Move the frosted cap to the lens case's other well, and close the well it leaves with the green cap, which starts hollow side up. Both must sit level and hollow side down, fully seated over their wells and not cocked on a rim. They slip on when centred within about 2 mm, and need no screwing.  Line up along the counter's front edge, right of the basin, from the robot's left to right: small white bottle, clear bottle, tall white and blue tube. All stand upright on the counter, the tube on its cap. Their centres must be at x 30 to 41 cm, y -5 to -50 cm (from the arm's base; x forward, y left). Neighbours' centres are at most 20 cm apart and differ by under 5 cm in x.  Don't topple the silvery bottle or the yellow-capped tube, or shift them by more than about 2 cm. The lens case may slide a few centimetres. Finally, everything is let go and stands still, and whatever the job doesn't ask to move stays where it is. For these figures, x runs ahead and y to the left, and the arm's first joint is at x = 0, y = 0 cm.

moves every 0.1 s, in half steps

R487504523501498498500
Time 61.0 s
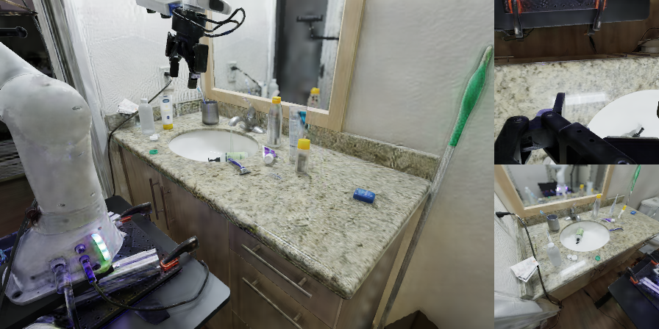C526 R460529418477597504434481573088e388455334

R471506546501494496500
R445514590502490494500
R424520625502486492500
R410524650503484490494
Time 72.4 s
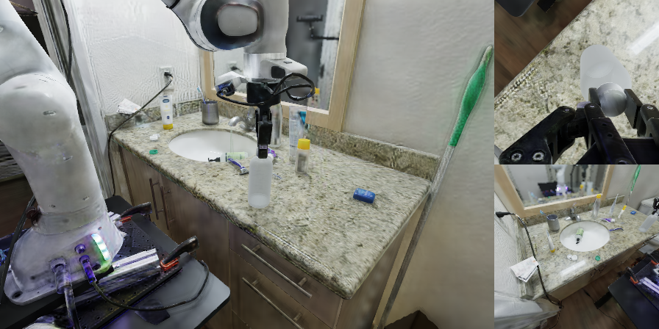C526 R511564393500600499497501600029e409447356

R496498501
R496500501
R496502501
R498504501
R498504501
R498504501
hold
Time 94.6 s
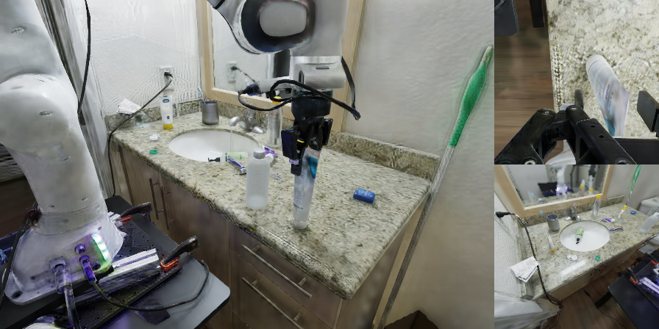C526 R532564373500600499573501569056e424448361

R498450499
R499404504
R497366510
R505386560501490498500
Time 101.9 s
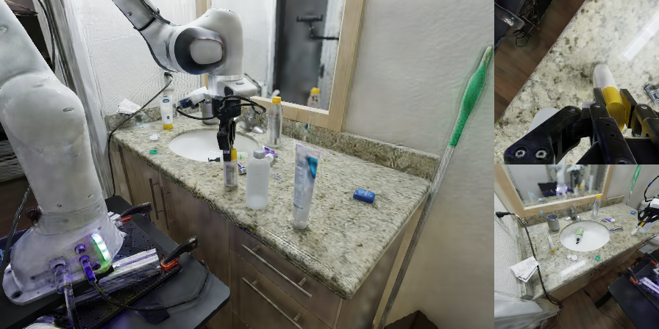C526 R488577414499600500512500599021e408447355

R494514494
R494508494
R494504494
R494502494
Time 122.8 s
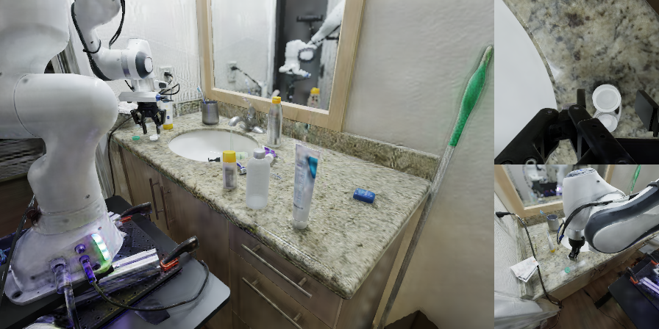C526 R402592505500600498400501504052e407460408

R499536516502490501500
R499526518504492501500
R497518518504492501500
R497516518504492501500
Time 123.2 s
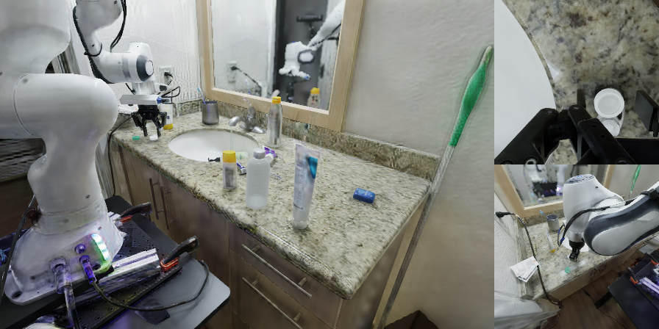C526 R402594505501600498400501503052e407461409

R497514518504492501500
R499514518504492501500
R499514516502494501500
R500512513
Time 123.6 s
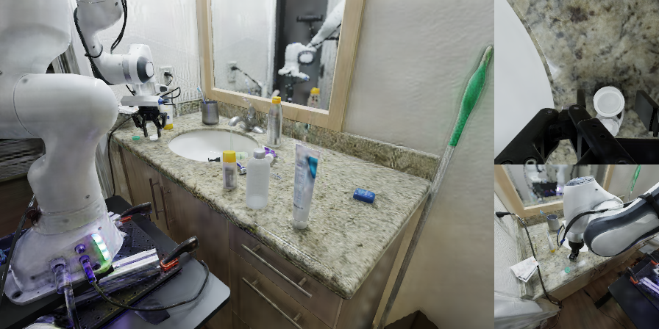C526 R402595506500600499400500501052e408461410

R499506510
R499502510
R498498506
R499496502
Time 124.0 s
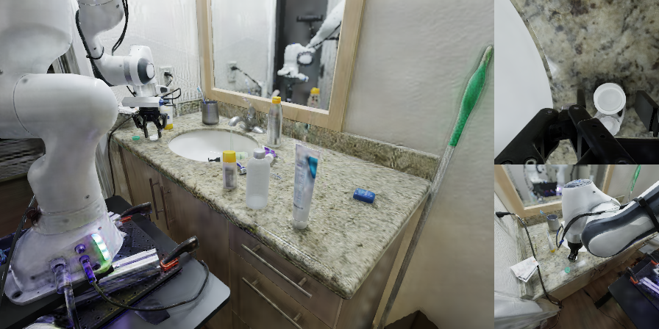C526 R402596508500600500400500500052e408462411

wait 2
R501498496
R501498496
R501498496
R501498496
R501498496
R501498496
R501498496
R501498496
R499498496
hold
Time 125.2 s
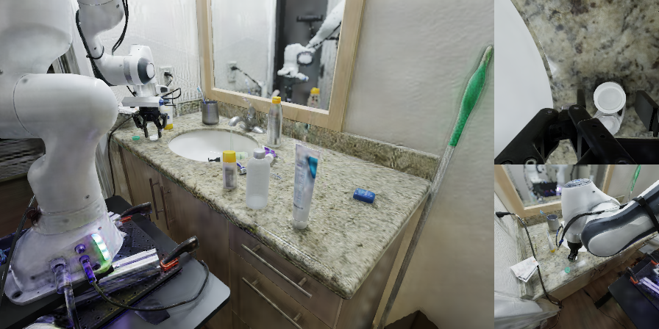C526 R402596508500600500400500500052e408462411

hold
hold
R501498498500500500460
R500498500500500500460
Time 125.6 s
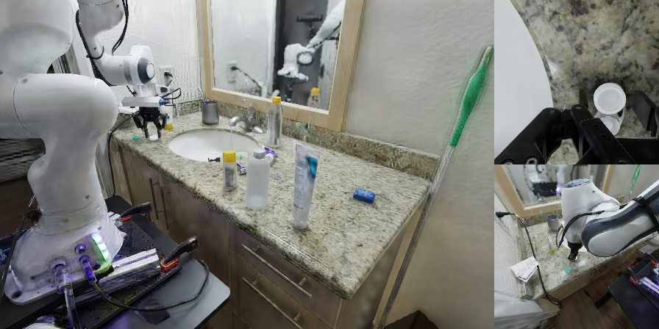C526 R402596507500600499400500500044e408462411

R500498500500500500460
R500498500500500500462
R500498500500500500471
R500498500500500500471
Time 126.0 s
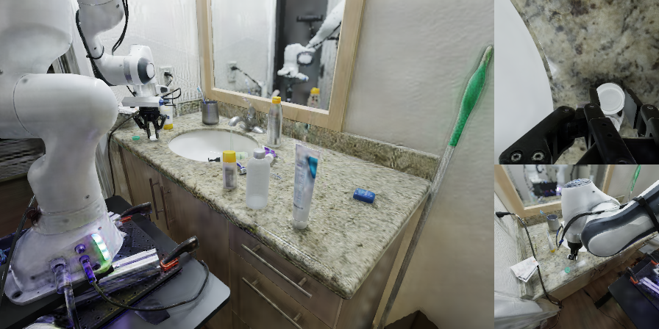C526 R402596507500600499400500500030e408462411

R500498500500500500471
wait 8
R501494498
R499486496
R499474502
R500464508
R499470525
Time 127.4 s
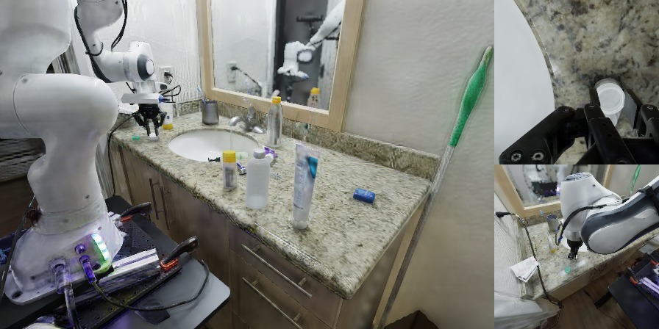C526 R402592508500600499400500500030e408461410

R498478539
R499496544
R501512544
R502528536
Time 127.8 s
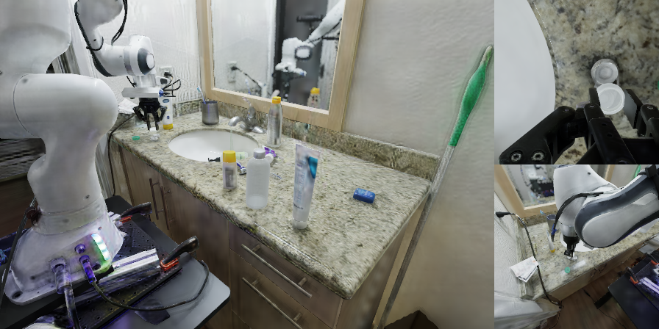C526 R402589512500600500400500500030e408461410

R502538528
R500536519
R501528517
R500520515
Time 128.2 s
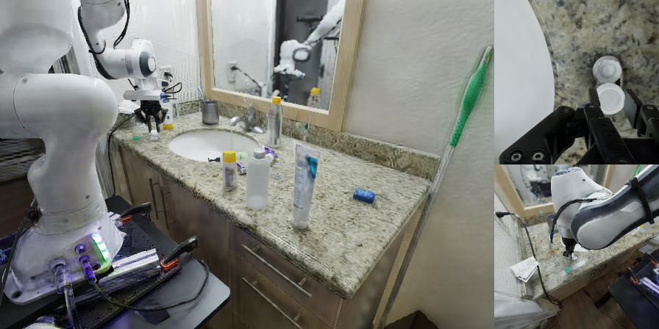C526 R402591513500600499400500500030e408463413

R500514515
R500514513
R500514513
R501514511
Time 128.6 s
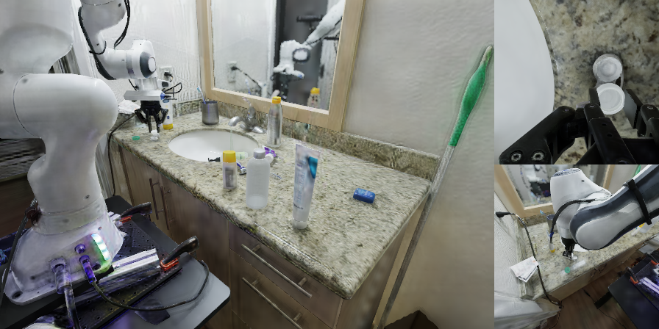C526 R402592514500600499400500500030e408464413

R501512511
R500508508
R500502506
R499498504
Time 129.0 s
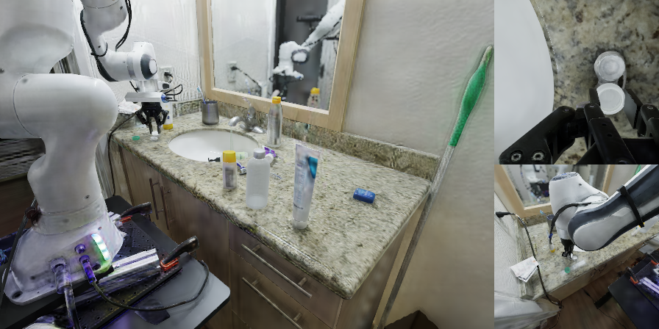C526 R402594515500600498400500500030e408465415

hold
hold
hold
hold
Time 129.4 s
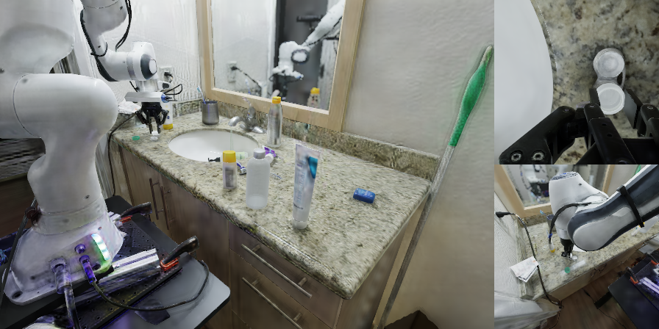C526 R402593515500600499400500500030e408465415

hold
R501498496
R501498496
R501498496
R501498496
R501498496
R501498496
R501498496
R499498496
R499498496
R499500496
R501500498
hold
hold
R500500500
R500502500
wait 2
R500502500
hold
R500502500
R500504500
hold
R500504500
R500504500
R499504502
R501504502
R501504502
R501504502
R499506502
R499506502
R499506502
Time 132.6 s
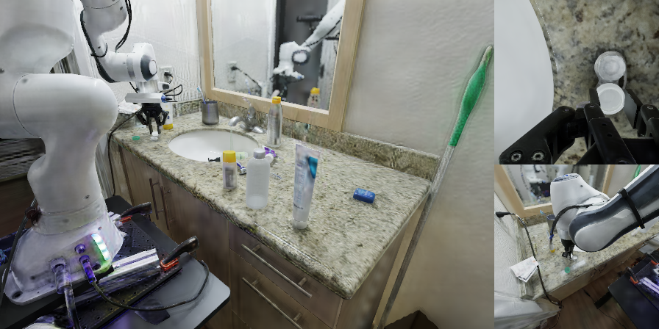C526 R402594515500600499400500500030e408465415

R499506502
R499506502
R499506502
R499508502
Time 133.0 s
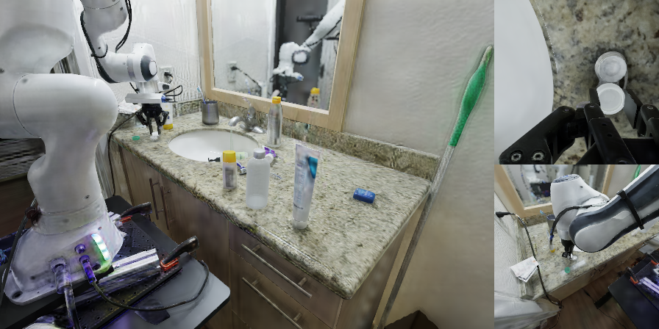C526 R402595515500600500400500500030e408465415

R500510500
R500512500
R501512498
R500508500
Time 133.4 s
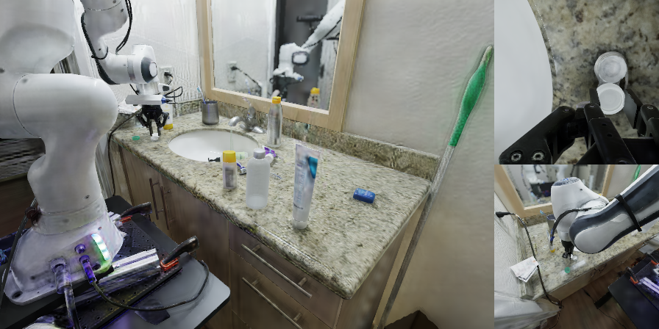C526 R402596515500600499400500500030e408466415

hold
hold
hold
R499500502502500501515
R499500502502500501515
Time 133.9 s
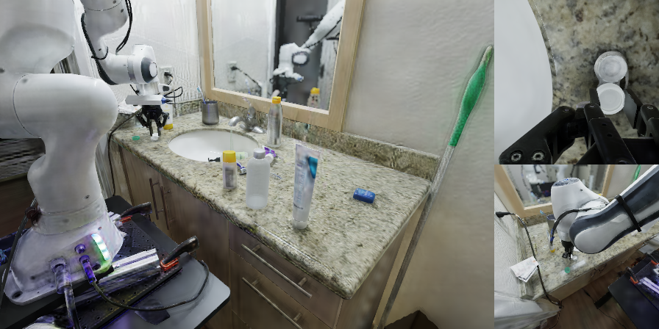C526 R402596515500600500400500500033e408466416

R500500500500500500515
R501500498500500500507
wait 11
R487478496
R471458493
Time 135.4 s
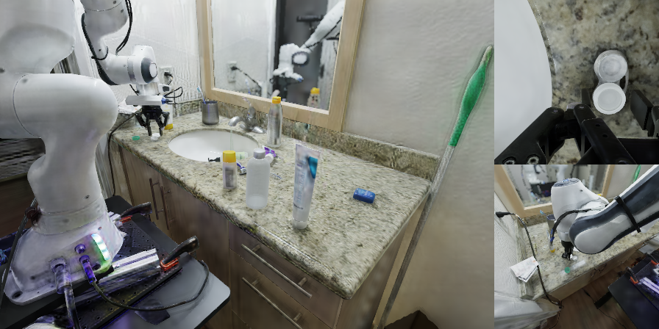C526 R402596515500600500400500499045e407465415

R422448482
R380444470
R376466462496502499500
R391488460495502496500
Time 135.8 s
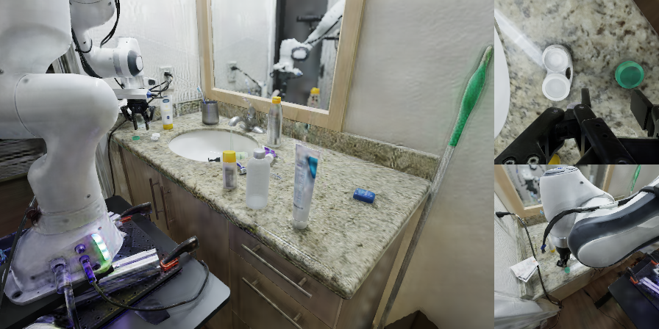C526 R386589514499600502400499497045e404463412

R441500467495504496500
R480506477495506496500
R504502487495506496500
R509500492495506496500
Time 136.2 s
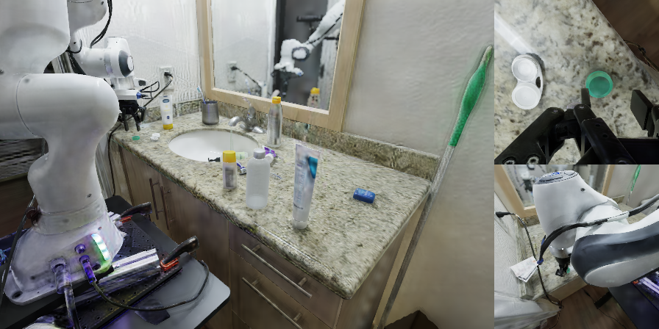C526 R380590512499600502400499496045e402463411

R508498494497506497500
R506498494497506497500
R506498494497504497500
R504498495
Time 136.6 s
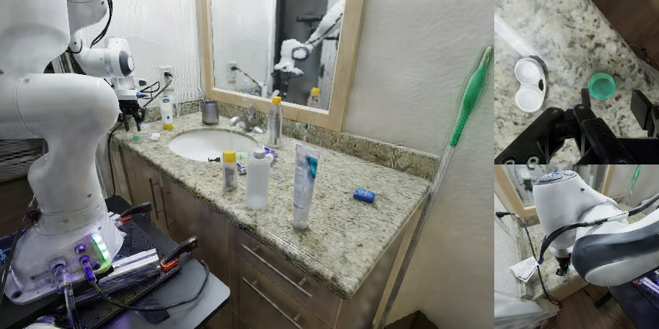C526 R381590511500600501400500498045e402463411

R503496497
R500496500
R498496501
R498498501
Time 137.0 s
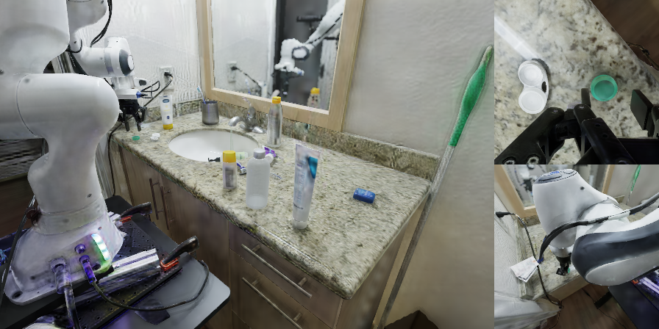C526 R381590511500600500400500499045e402462411

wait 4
R501514502
R501528504
R503540505
R503550505500498500500
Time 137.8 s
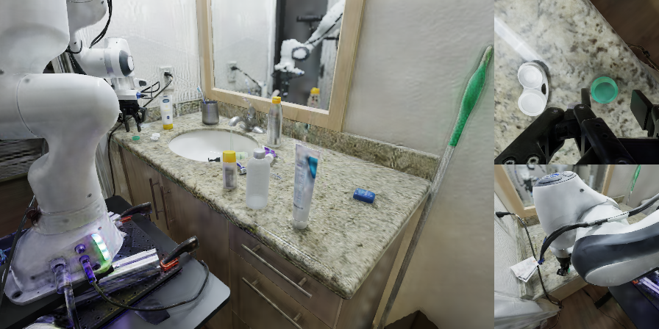C526 R381591510501600499400501499045e402463411

R502552507
R498548512
R498536514
R497526516506496502500
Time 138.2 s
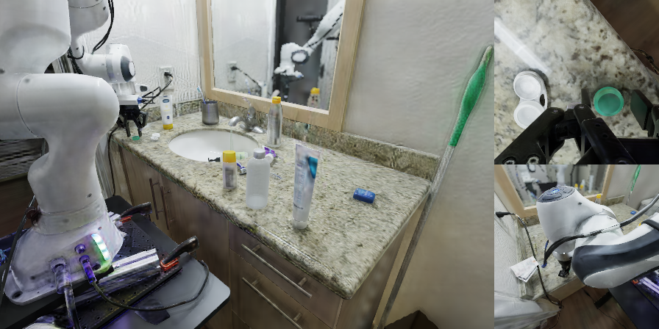C526 R382596509501600498400501498045e401464413

R497518516506496502500
R497514516505498504500
R497514516
R497514516
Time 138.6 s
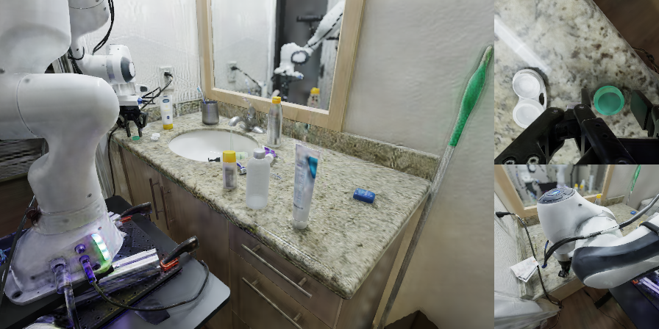C526 R382596510501600499400501498045e401465414

R498514512
R498512508
R499506504
hold
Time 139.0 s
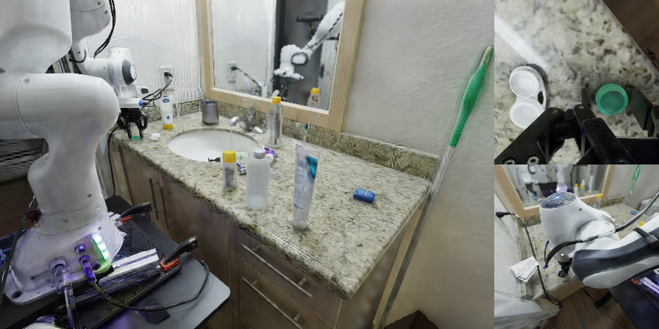C526 R382598511501600500400501497045e401466415

R496498501
R494496500
R492496500
R494498498
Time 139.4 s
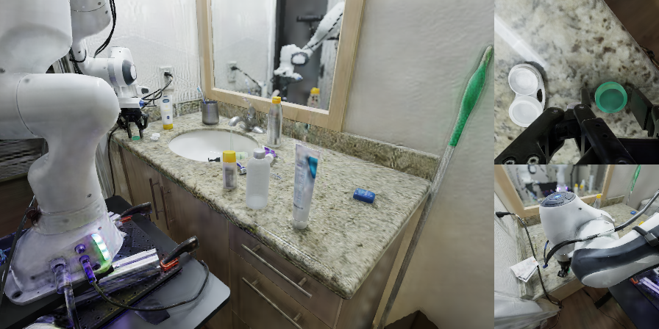C526 R382598511500600500400500497045e402466415

hold
hold
hold
hold
R501500498498500499460
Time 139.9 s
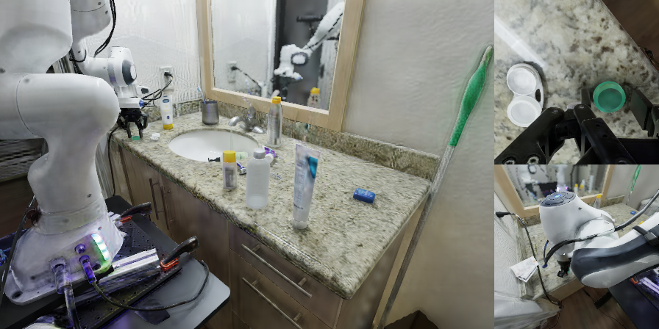C526 R381598512500600500400500497043e402466415

R501500498498500499460
R501500498498500499460
R501500498498500499470
R501500498498500499471
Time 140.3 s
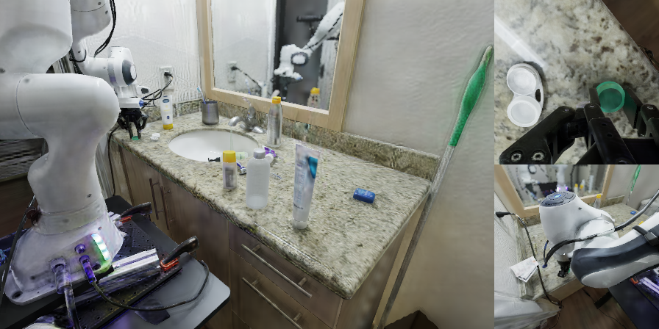C526 R381598511500600500400500497030e402466415

R501500498498500499471
R512480495498500499471
R525462493
R569450486
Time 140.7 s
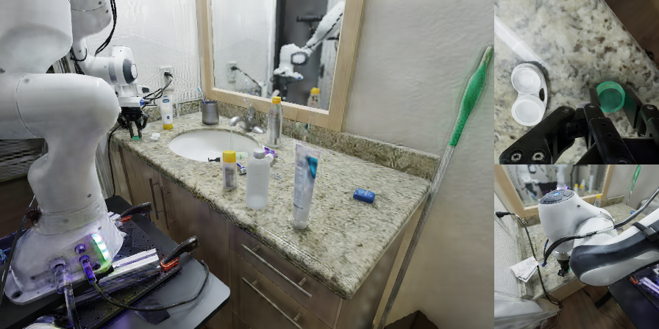C526 R383597512500600499400500497030e403465415

R608442474
R621456468
R615474460
R574496462
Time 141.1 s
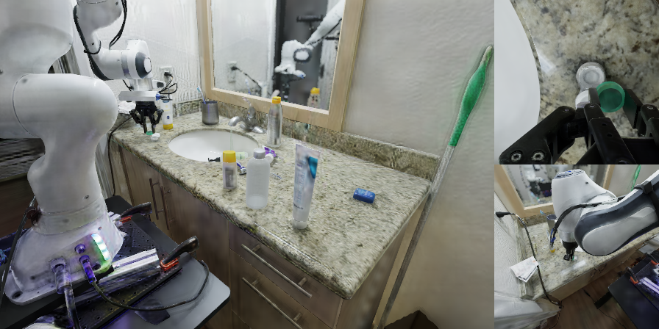C526 R399592511500600499400499498030e408462411

R535512467
R509510478
R498504485
R498500493507498498490
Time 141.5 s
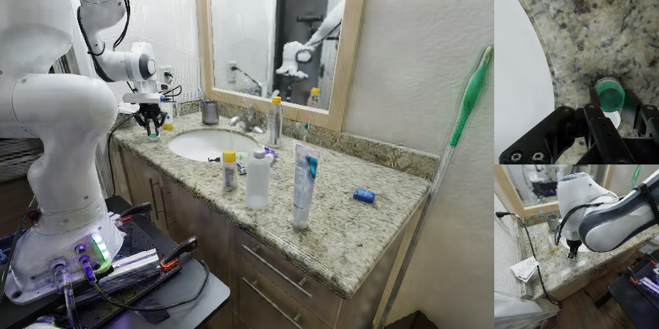C526 R402594508500600497400500497030e409462411

R497498495507500498490
R499496496507500498490
R502496494507500498490
R502496492
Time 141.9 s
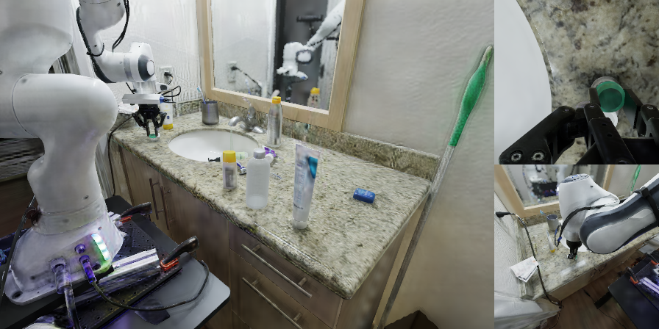C526 R402594508500600499400500497030e409462411

R504494493
R504492495
R503494497
R502496499
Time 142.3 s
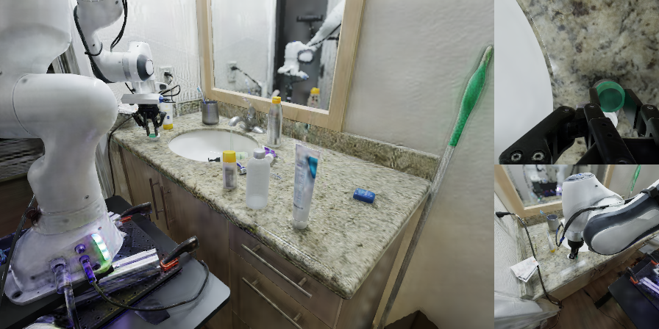C526 R402593507500600500400500497030e408461409

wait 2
R501504502
R501504502
R501502502
R501502502
R501502502
R501502502
R501502502
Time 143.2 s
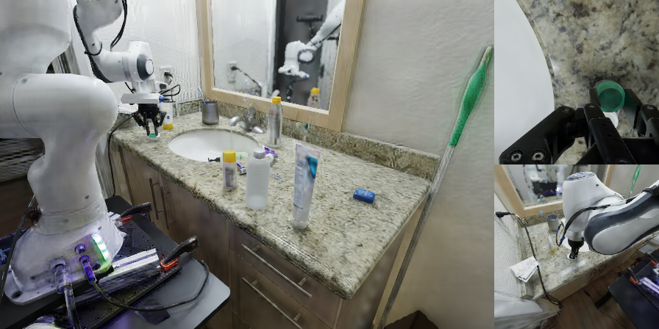C526 R402593507500600500400500497030e408460409

R499502502
R499502504
R499502504
R499502504
R499502504
R498504506
R497504510
R497504510
R497504510
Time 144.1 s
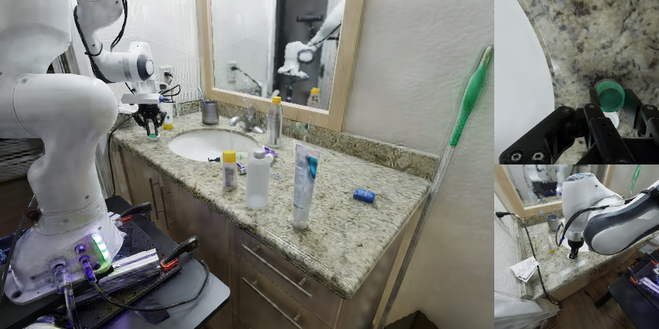C526 R402593507501600500400501497030e408461409

R498502506
R498502506
R499502504
R499502504
R499502504
R497502503
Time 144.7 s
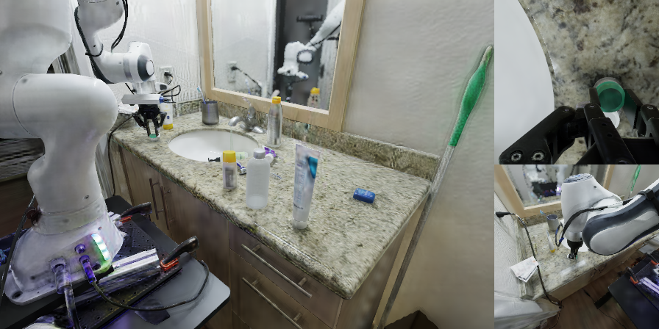C526 R402594508501600500400501497030e408461410

R498502501
hold
R498502499
hold
R500502500
hold
R500502500
hold
R500502500
R500504500
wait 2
